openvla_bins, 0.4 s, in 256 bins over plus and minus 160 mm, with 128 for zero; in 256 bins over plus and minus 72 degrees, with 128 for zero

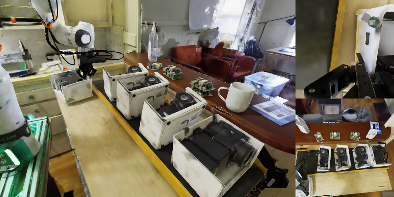R -392 -105 1014, -14 91 38, -72 17 -67, 8. Camera 496, 3 -87 -49

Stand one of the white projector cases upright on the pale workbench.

128 134 130 128 128 128 9
